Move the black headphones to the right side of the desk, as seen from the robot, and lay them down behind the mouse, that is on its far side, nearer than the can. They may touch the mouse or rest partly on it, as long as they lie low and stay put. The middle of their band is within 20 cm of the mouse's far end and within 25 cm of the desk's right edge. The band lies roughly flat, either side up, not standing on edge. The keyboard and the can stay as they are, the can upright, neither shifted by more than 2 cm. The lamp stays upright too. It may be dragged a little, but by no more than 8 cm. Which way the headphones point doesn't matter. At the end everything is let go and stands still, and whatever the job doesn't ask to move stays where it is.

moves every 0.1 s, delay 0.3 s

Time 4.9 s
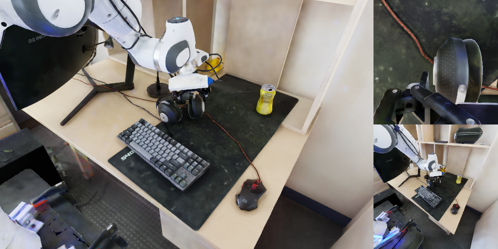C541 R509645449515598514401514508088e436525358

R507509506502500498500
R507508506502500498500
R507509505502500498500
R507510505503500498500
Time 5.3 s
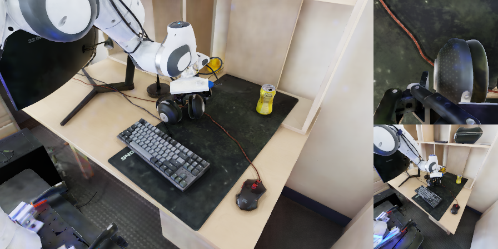C541 R510648450515598514401514508088e437527359

R506507504503500498460
R505504504503500498460
R505502504502500498460
R505500504502500498460
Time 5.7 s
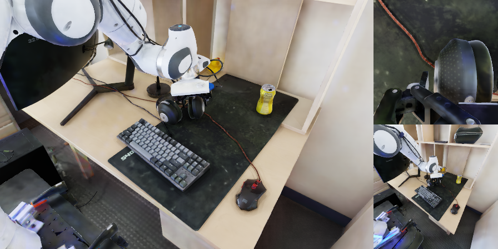C541 R510651450515598514401514508086e438529360

R504500503502500498460
R502501503502500499460
R501502503502500499460
R501502503502500499460
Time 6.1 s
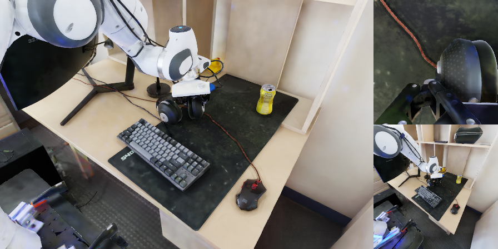C541 R511651450516598514401515508053e438530360

R501502503502500499460
R500502503
R500502502
R500502502
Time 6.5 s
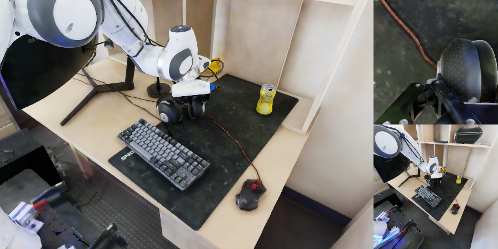C541 R512651451516598515402515508052e438530360

R500502501
R500502501
R499502501
R499502500
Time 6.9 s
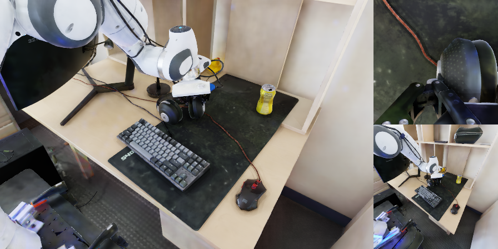C541 R512651451517597516402516508051e438530360

R499502500
R499502500
R499502500
R499502500
R499502500
R499490499
R499477498
R500456495
R501436491
R503419482
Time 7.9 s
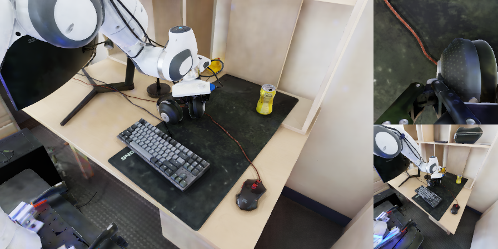C541 R512650451517597516402516508051e438529360

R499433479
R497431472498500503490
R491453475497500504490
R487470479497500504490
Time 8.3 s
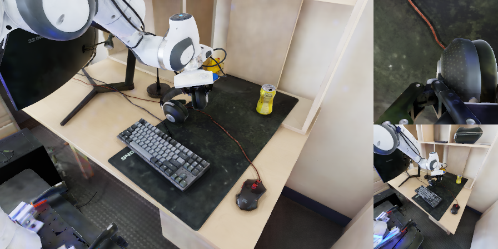C541 R516635452520596518402519509051e436524357

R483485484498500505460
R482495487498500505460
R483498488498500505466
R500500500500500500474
